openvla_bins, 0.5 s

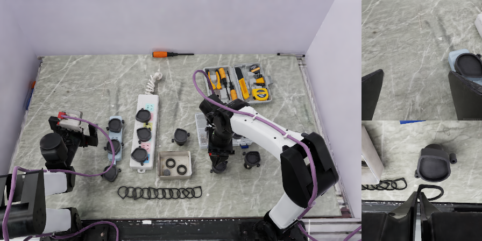R 112 132 959, -9 50 86, 99 9 5, 4. L -333 10 1000, 12 -75 65, 98 18 3, 88. Camera 976, 1 -51 -86

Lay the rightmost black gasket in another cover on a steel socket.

130 131 136 127 129 131 0 128 128 128 128 128 128 255
